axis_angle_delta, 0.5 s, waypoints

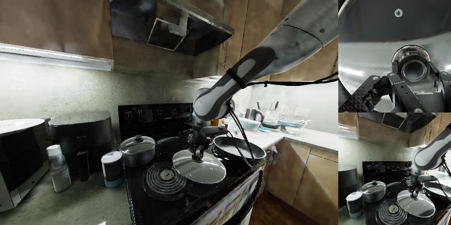R 521 124 49, -5 5 -100, 3 100 5, 47. Camera 164 464 377, 89 -42 -20, -42 -91 2

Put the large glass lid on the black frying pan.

position: -0.3 -2.0 10.7; rotation: -0.59 -0.76 -0.26 2.6; gripper: 0.6
